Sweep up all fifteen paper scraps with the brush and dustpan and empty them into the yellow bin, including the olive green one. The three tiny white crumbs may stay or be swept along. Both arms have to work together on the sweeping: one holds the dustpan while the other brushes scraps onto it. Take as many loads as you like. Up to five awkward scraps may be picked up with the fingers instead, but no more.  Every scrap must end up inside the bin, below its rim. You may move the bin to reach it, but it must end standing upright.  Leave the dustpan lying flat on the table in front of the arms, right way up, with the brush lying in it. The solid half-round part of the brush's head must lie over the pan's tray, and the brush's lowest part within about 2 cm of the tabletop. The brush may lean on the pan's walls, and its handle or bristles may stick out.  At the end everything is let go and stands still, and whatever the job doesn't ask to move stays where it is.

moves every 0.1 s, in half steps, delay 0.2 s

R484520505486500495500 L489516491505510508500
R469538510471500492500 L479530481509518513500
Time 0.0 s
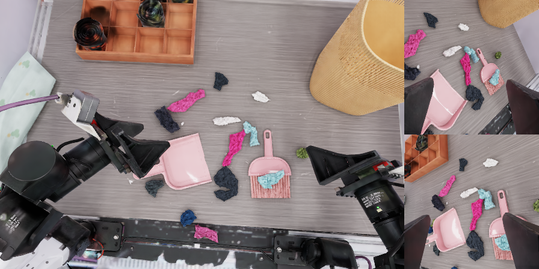C580 R559630269476538589576565493088 L474626277570528565566441454089

R453556515457500489500 L470546470514528521492
R459554521455504485500 L465556460516534525492
R468544524459510481500 L471556454518540527490
R472536526461512481500 L472556452518542527495
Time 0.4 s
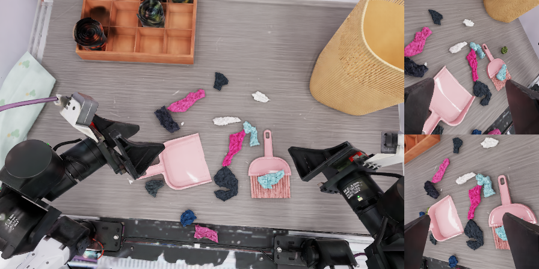C580 R551640270472557577579559485088 L470631276572530562567448448082

R468534524461512483500 L474558450518544527493
R468536524461510483500 L472560450518544527495
R465540521461510483500 L474560448518544527493
R461540519461508483500 L474560446518546527495
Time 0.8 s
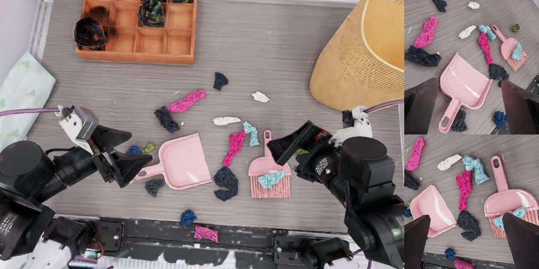C580 R544649273479577561584546471088 L464638272576534554564461434074

R459536519461506483500 L474560446518546525493
R457538519459506485500 L472562446516546525495
R457540515459504483500 L472562444514546525493
R457542513457504483500 L474562442514546525495
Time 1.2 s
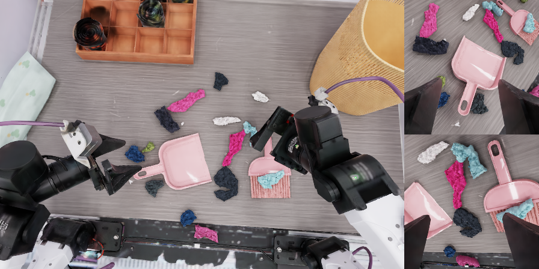C580 R537658276486590541587531462088 L459645268579540546558477422066

R472524504469504488500 L484546451509538515500
R476522502471504488500 L487542453507536514495
R480516497473502490500 L489536455507534510500
R472516502473500490500 L489536457505532510500
